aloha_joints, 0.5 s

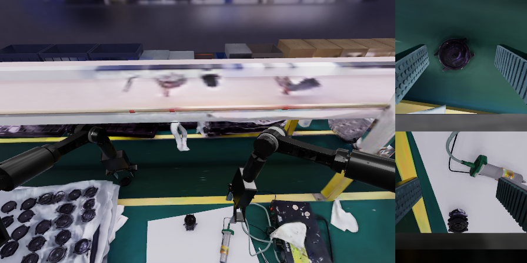R joints -19 67 -72 84 72 136, 457 -127 126, -5 17 -98, -100 -4 4, 83. L joints 20 76 -24 99 -59 156, 680 368 47, 21 4 -98, 20 -98 0, 73. Torso joints 351. Base. Camera 105 -2 840, 76 0 -65, 0 -100 0
[0.353, 1.322, -0.419, 1.722, -1.028, 2.717, 0.87, -0.331, 1.167, -1.251, 1.470, 1.258, 2.366, 0.98, 0.351, 0.000, 0.000, 0.000]

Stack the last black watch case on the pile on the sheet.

[0.400, 1.339, -0.372, 1.726, -0.964, 2.731, 0.90, -0.331, 1.167, -1.251, 1.470, 1.258, 2.366, 1.00, 0.351, 0.000, 0.000, 0.000]
